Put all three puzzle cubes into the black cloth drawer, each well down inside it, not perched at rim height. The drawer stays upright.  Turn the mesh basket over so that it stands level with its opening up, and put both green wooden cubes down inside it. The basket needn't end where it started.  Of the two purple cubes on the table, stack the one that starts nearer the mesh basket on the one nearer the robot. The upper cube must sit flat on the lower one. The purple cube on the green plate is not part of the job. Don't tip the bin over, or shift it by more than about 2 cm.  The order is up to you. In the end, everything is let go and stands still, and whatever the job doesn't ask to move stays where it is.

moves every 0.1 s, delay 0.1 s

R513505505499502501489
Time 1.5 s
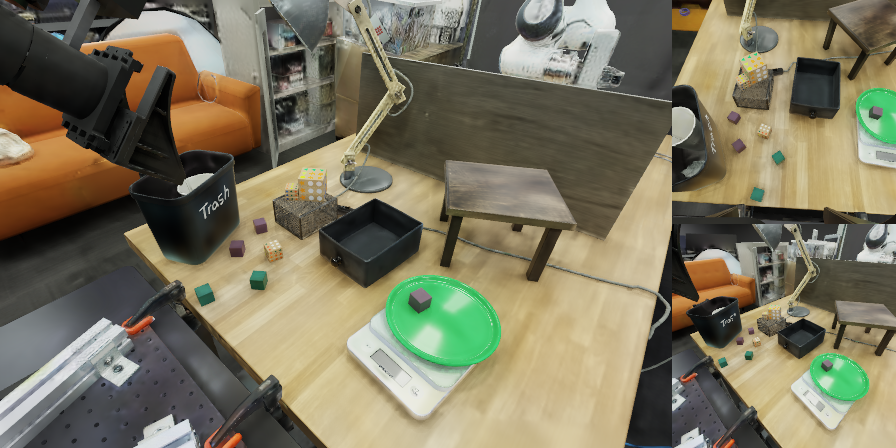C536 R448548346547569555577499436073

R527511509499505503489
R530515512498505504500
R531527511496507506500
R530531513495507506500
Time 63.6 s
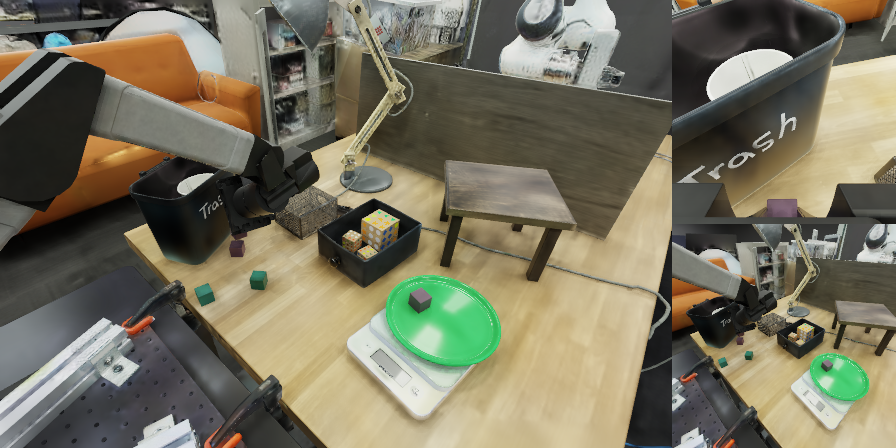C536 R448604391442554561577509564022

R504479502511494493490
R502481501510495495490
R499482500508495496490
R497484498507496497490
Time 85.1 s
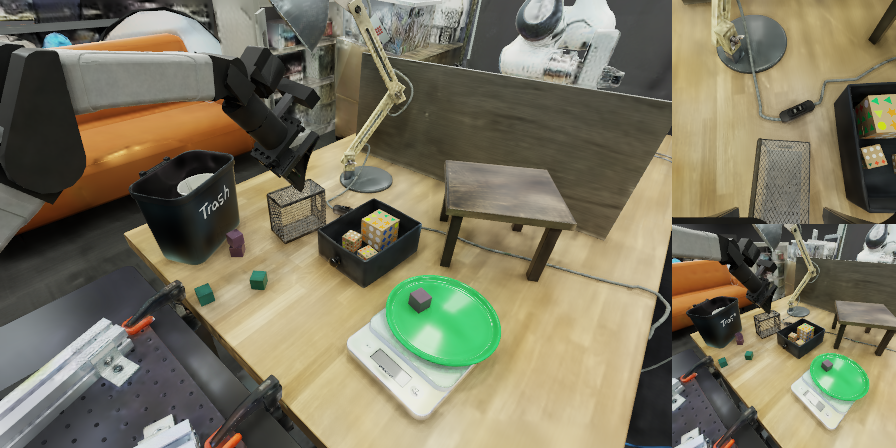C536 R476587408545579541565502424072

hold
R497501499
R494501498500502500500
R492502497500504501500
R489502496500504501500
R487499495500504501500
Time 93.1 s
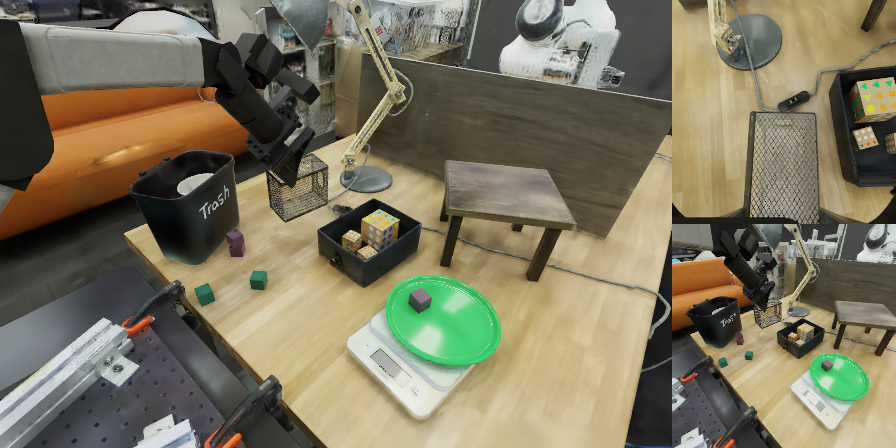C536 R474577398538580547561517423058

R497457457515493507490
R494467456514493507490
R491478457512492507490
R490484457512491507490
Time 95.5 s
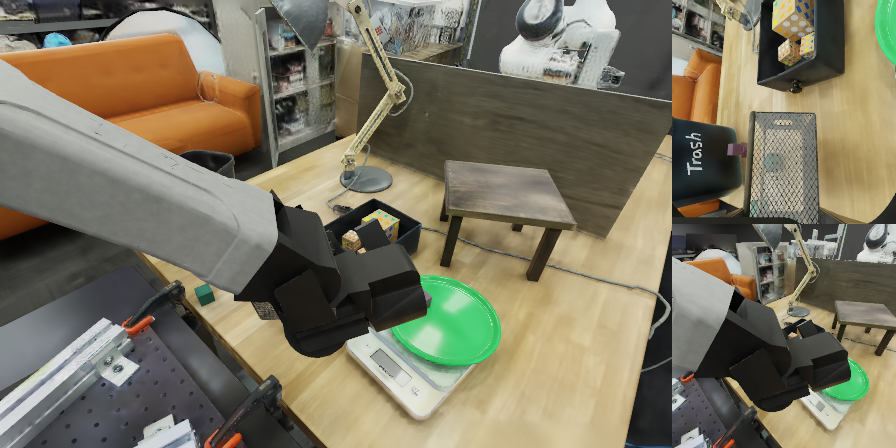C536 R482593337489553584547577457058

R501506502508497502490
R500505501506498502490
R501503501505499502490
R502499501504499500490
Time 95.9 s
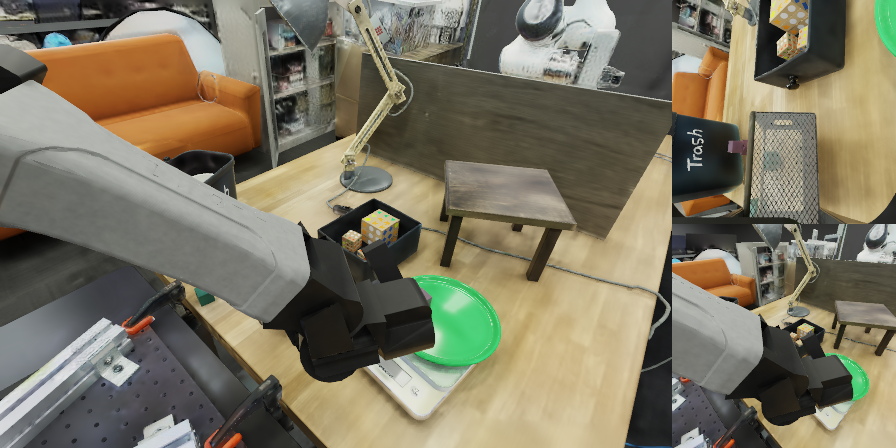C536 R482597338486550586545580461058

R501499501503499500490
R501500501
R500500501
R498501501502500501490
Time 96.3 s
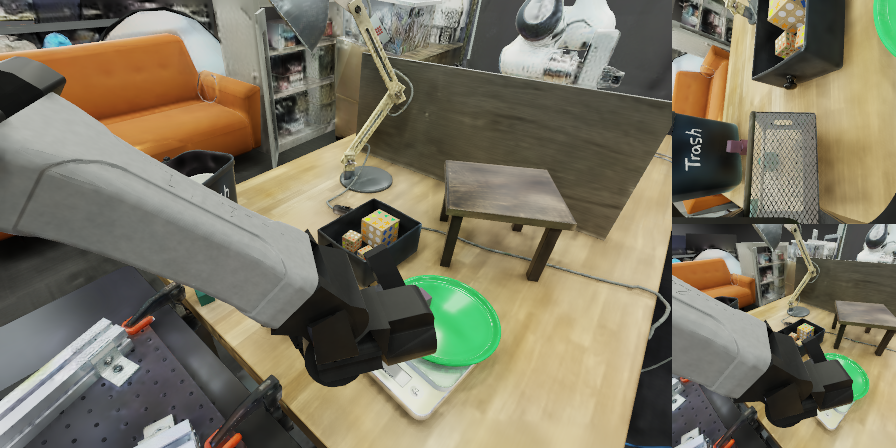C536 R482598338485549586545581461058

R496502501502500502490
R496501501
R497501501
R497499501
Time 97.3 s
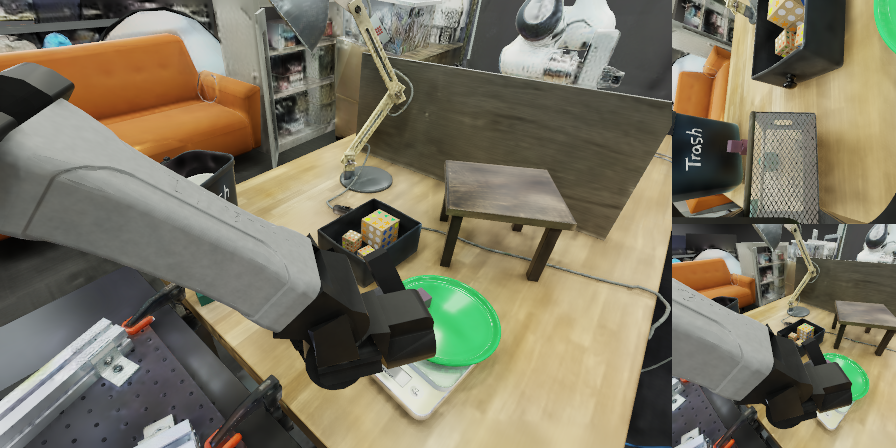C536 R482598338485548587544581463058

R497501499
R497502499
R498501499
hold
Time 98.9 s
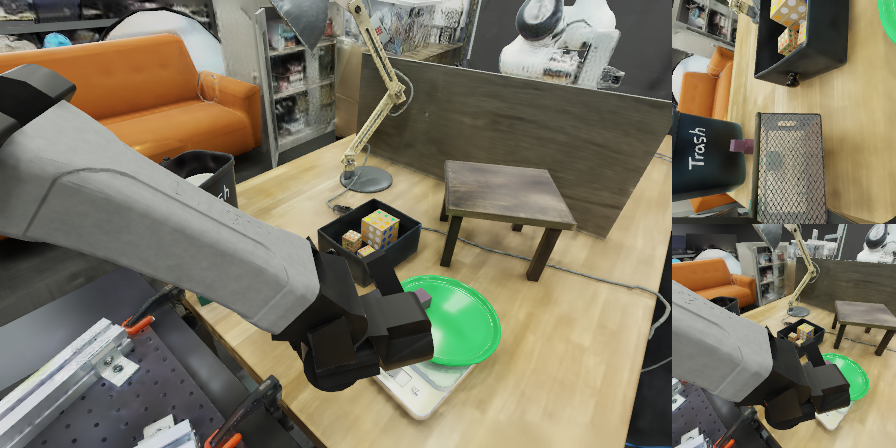C536 R481599338484547587543583463074

R507517494
R509515494
R512512495499499497500
R516509494500499496500
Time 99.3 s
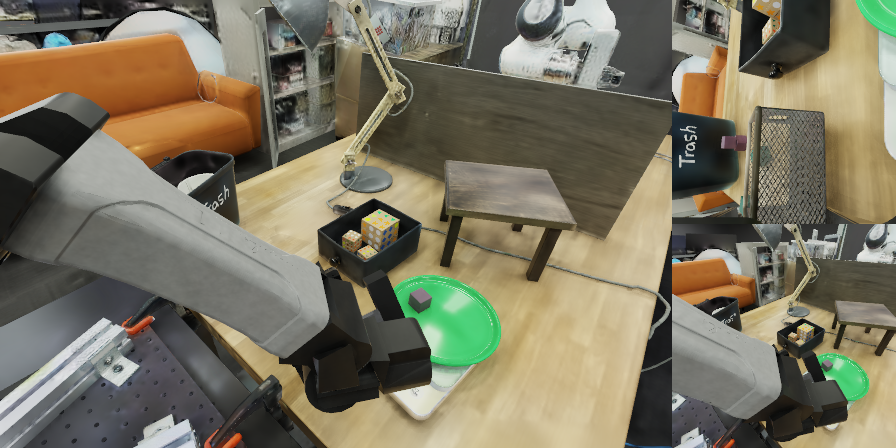C536 R481606336483547587540584463074

R519506493500499496500
R520504491500499495500
R521502490500499495500
R522500490500499494500
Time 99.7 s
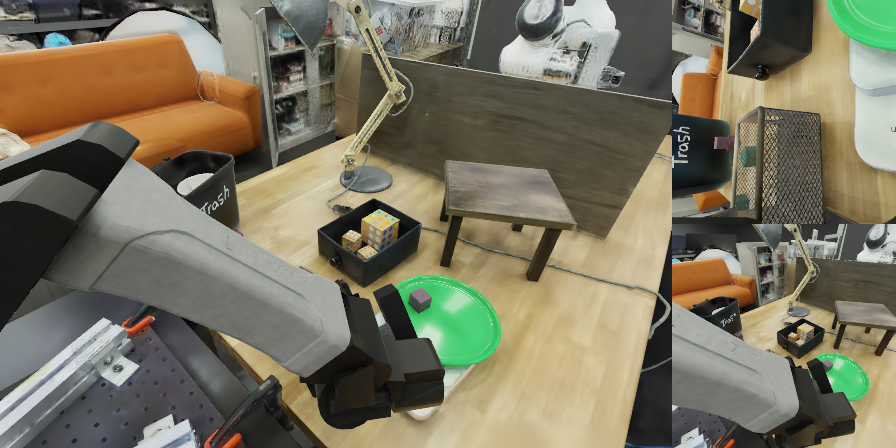C536 R485607333483547587539584463074

R522499490500499494500
R525492486499499494500
R527487483499499495500
R524472487499499490500
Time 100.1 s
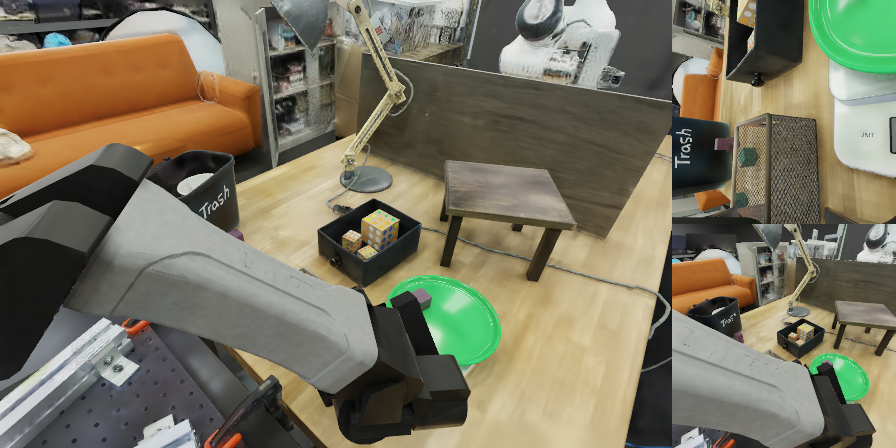C536 R490604329483546587538585463074

R519461492499499486500
R506453502493498487500
R501441508488499485500
R491437512484501485500
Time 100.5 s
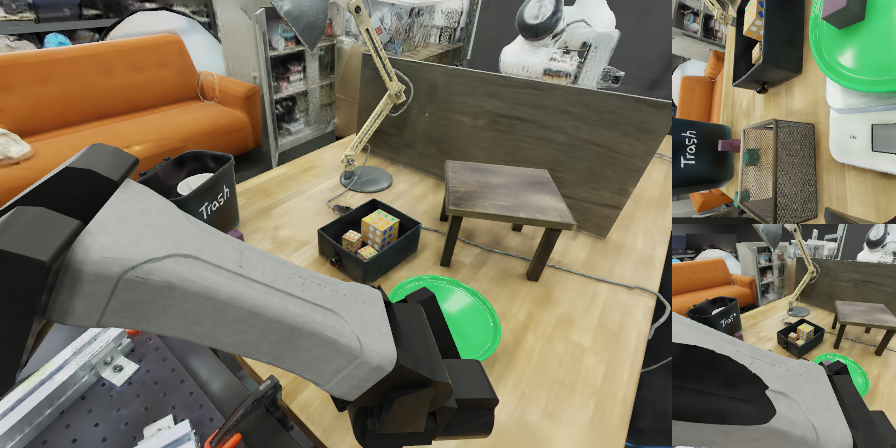C536 R492597327486551585544580459074

R481443516482503488500
R469464518481504492500
R464482517480506495500
R470492512483506498500
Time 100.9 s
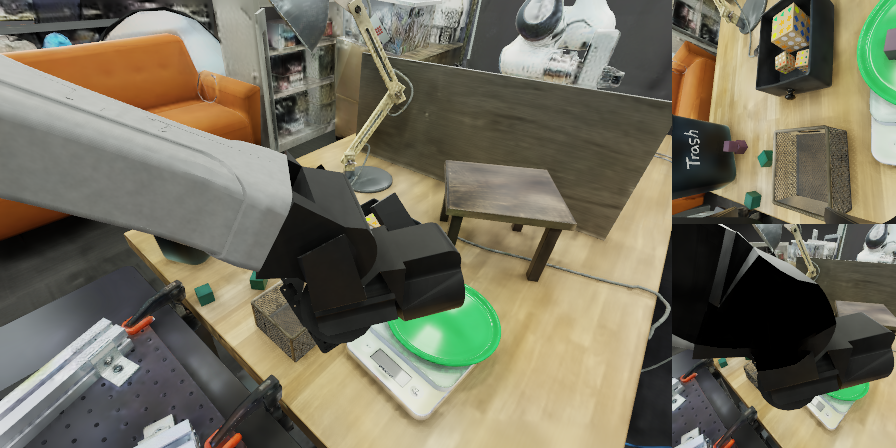C536 R484583333494564577554566449074

R471497512483507497500
R472500512483508494500
R466500515483508493500
R465500517483507493500
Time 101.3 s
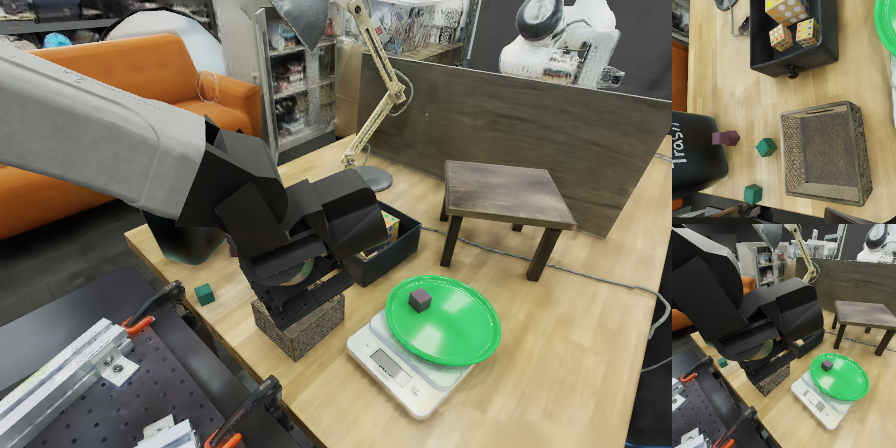C536 R472586339499575566554556437074

R467503516482508493500
R471505513483509492500
R472508512483509492483
R472508512483509491483
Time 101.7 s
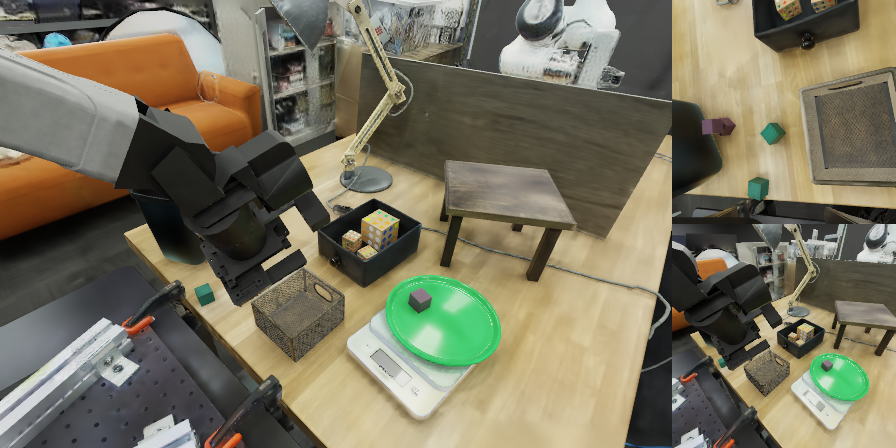C536 R458591346505586551555540427057

R476507512484509491500
R477510512484509490500
R480512511484509490500
R482512510485509491500
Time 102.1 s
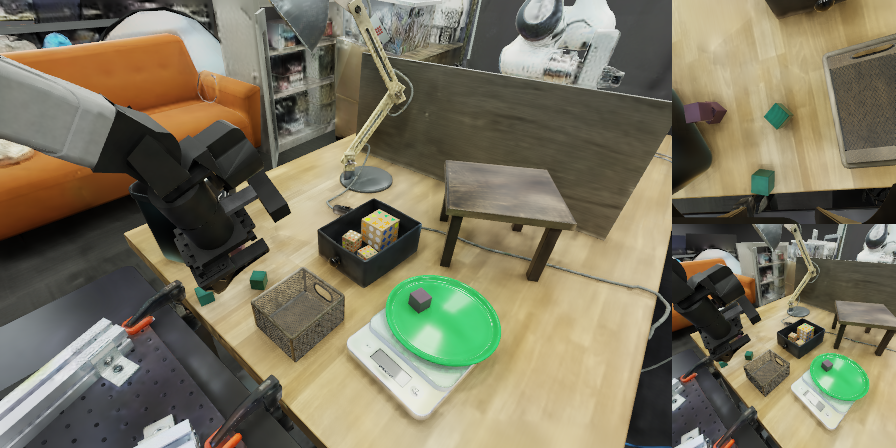C536 R448597351511593535555524420058

R489508507489508492500
R492508505490507493500
R492510504491507494500
R490511505491505494500
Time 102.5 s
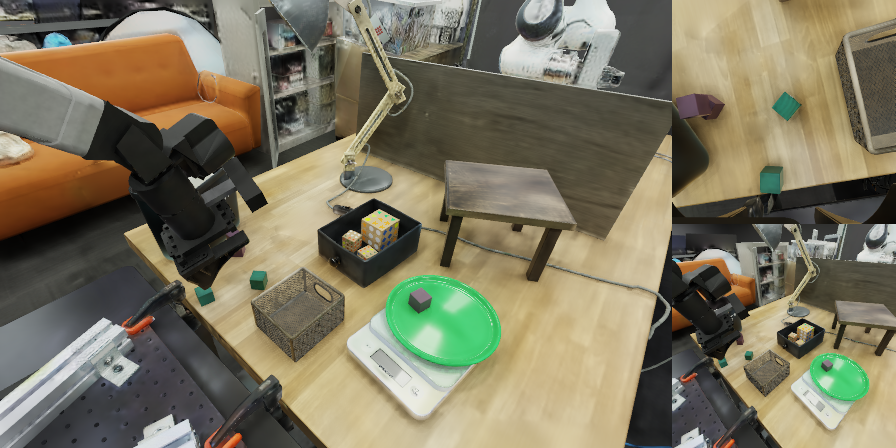C536 R443599354517595527553514417058

R491508505493505495500
R493506503494504495500
R495505503495504496500
R495505503495503496500
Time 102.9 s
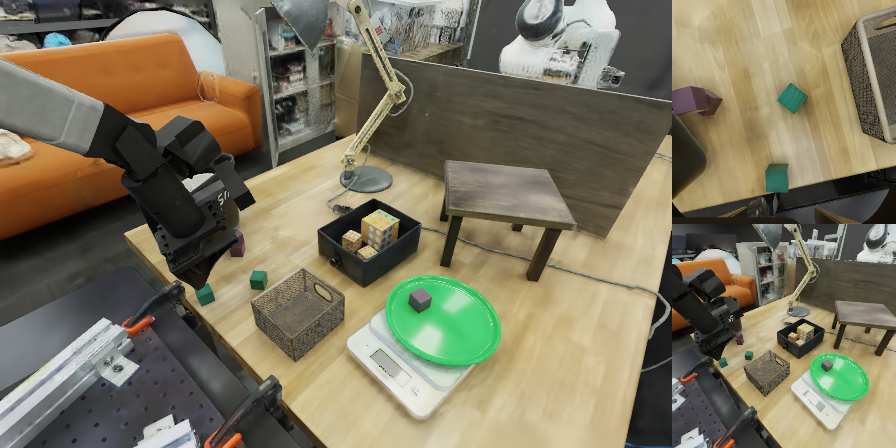C536 R441601355520595522552509415058

R495505503495503496500
R495504504495502496500
R496502504496502497500
R499500503497502497500
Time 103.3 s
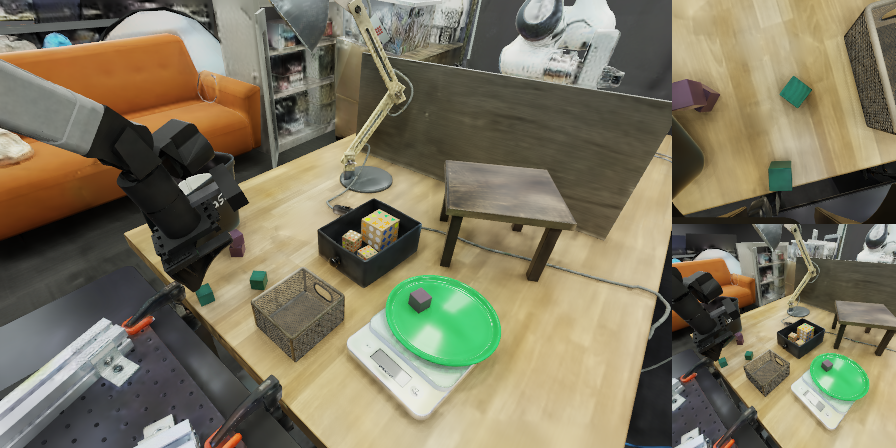C536 R438603355521596518552504414058

R502497504499502497500
R503496505500501497500
R502496505
R502496505
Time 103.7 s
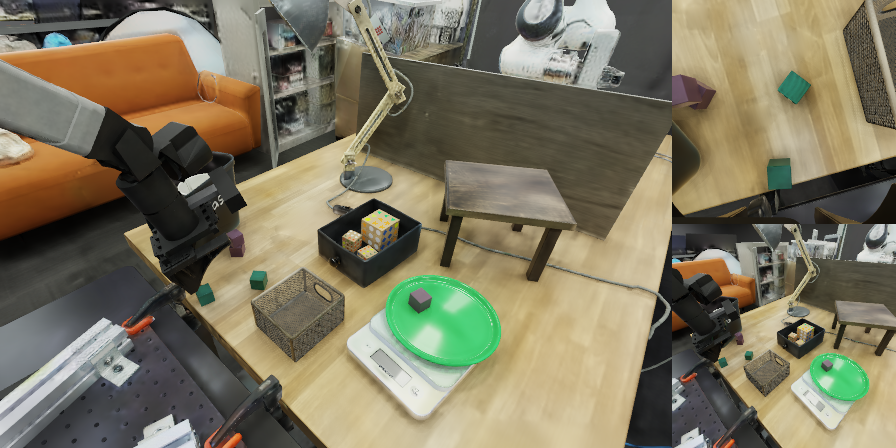C536 R438604355522596516551503414058

R502496505
R502496504
R503496504
R502497503
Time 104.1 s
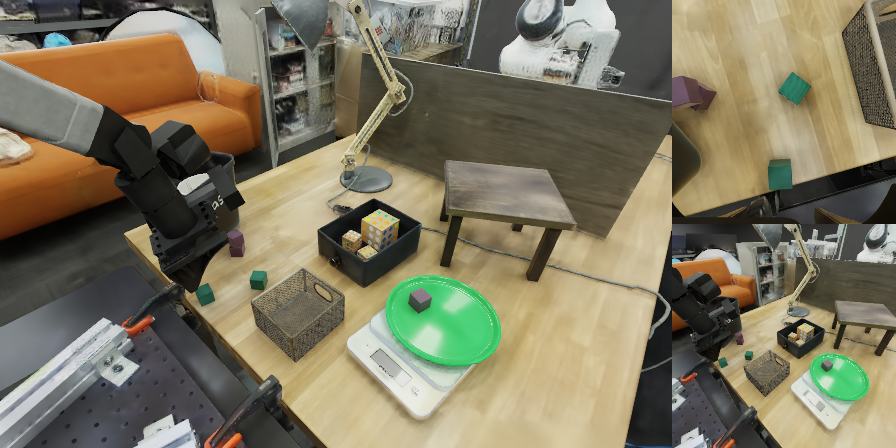C536 R438603356524596516551502414058

R501498502
hold
hold
R504510502499497500500
R507519503497495499500
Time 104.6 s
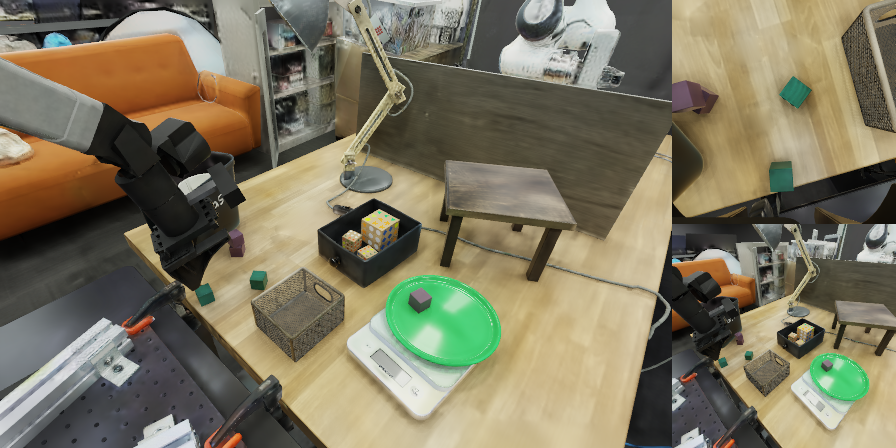C536 R439604357524596516551502414058

R507519502497494499500
R504519497497494500500
R504516497498495499500
R503517495498495500500
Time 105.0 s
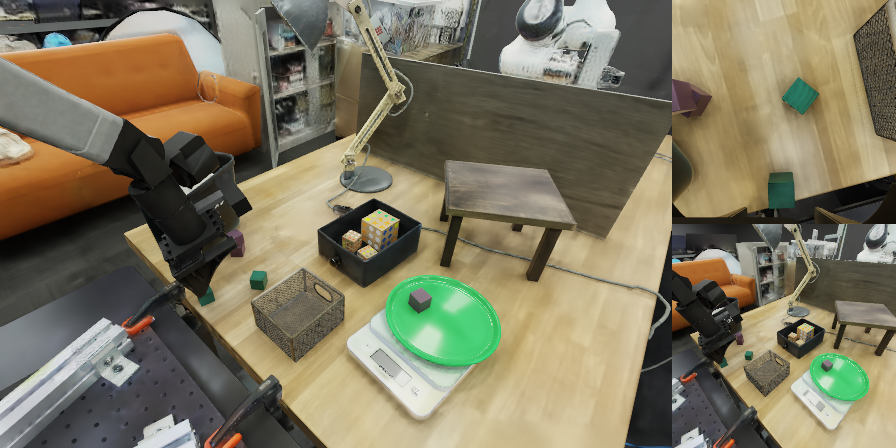C536 R440609358524596516554500416058

R501516492497496500500
R500515491497496500500
R499515491498497500500
R498517489497497501500
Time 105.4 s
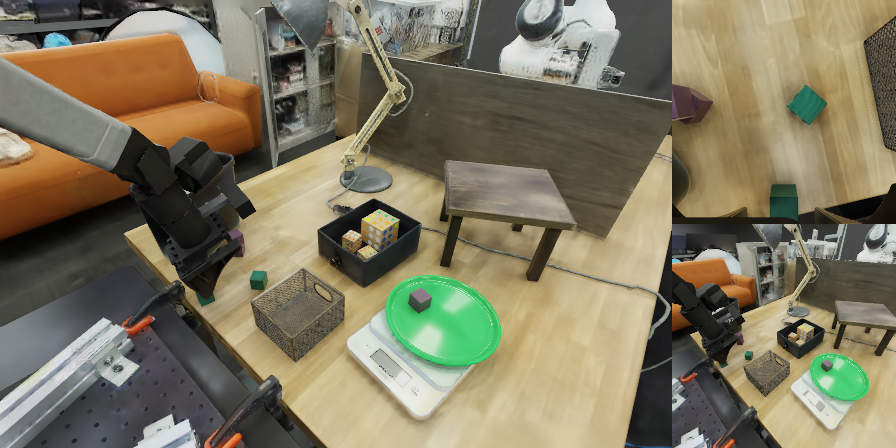C536 R441611359525595517556500417058

R497517489497497501500
R497516489497497501500
R498514490497497501500
R498513491497498501500
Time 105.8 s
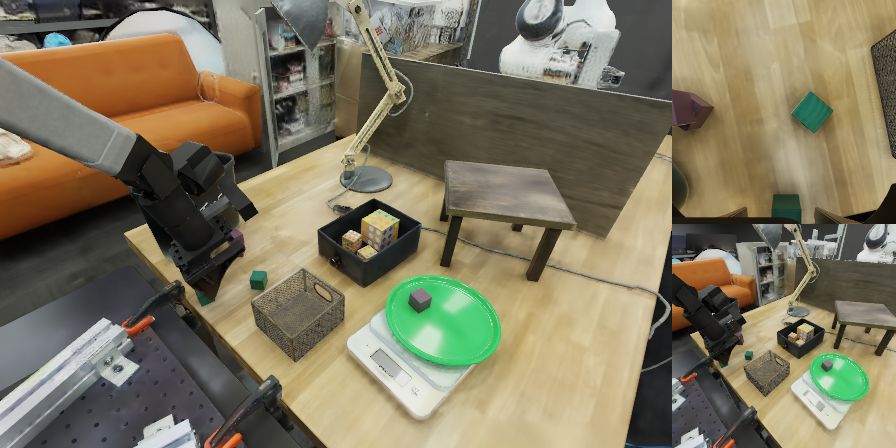C536 R442613360525595518557500418058

R497512491497498501500
R497509491
R498507491
R498507491
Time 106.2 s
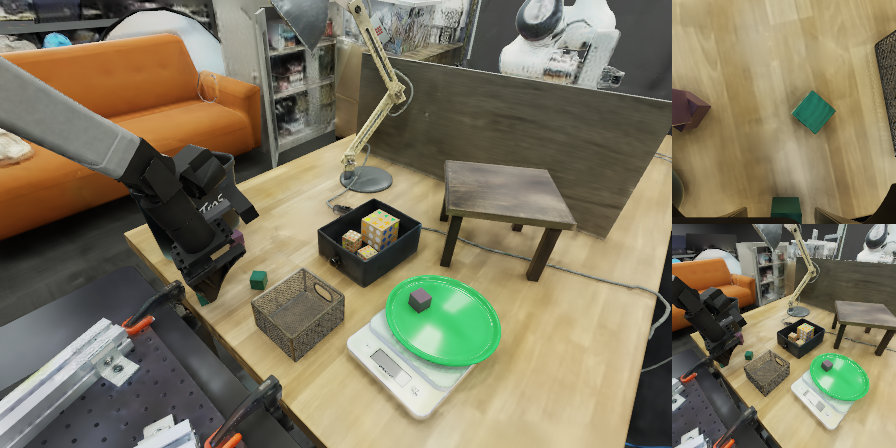C536 R442614359525595517557500418058

R498507492
R498507491
R497507491
R497506492
R499503495
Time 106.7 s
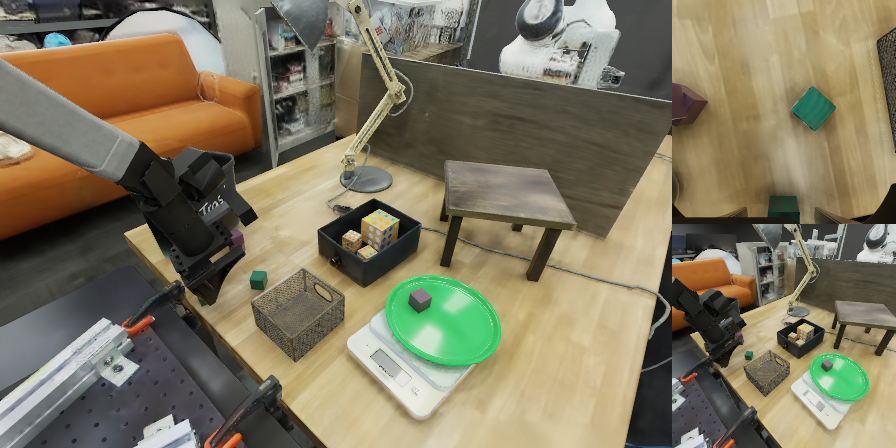C536 R441616358524596516559499419058

R500502498
hold
hold
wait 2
R500500500500500500460
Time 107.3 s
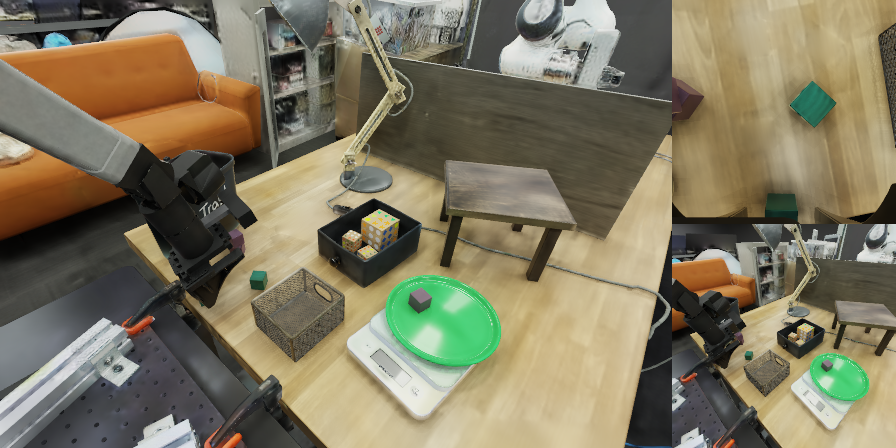C536 R441616358524596516559498419058

R500500500500500500460
R500500500500500500460
R500500500500500500477
R500500500500500500479
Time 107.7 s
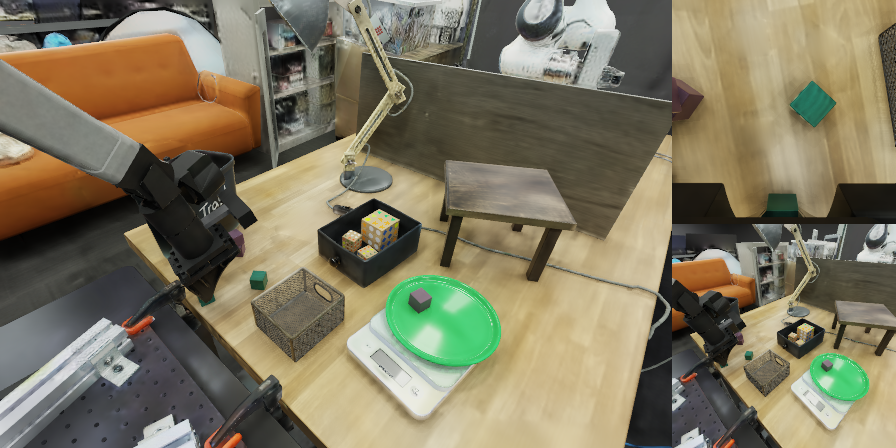C536 R441616358524596516559498419022

R500500500500500500479
R500500500500500500479
R500482501503500499490
R501465502506500497490
R515448502509500496490
R531434506513500494490
R543440506511499495490
